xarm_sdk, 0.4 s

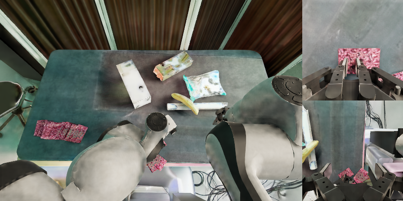R 323 -254 300, -3 2 -100, -100 1 3, 85. L 374 -43 21, 3 0 -100, -83 -56 -2, 17. Camera 206 -25 866, 41 0 -91, 0 -100 -1
right.set_servo_cartesian([323.1, -254.2, 300.4, 178.2, 1.2, -90.4])
right.set_gripper_position(849)
left.set_servo_cartesian([373.5, -42.9, 21.5, -178.7, -1.1, -56.1])
left.set_gripper_position(173)

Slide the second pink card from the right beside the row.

left.set_servo_cartesian([401.3, -25.5, -6.5, -180.0, 0.0, -55.9])
left.set_gripper_position(174)
